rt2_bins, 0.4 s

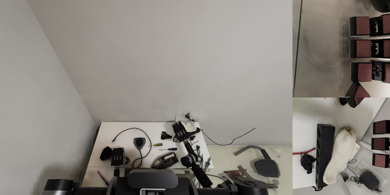R 621 -274 147, 41 72 -57, 89 -45 7, 66, tips -27 91 162, -18 158 184, -23 181 160, -21 200 131. L 429 261 12, 57 -75 -35, -67 -66 34, 7, tips -15 -101 153, -28 -101 123, -34 -123 102, -37 -141 77. Camera -51 12 1410, 68 2 -73, 1 -100 -2

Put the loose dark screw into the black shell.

0 128 128 128 128 128 128 113 128 128 128 128 128 128 128 128 128 128 128 128 128 129 135 128 128 128 242 128 128 128 128 128 128 128 128 128 128 128 128
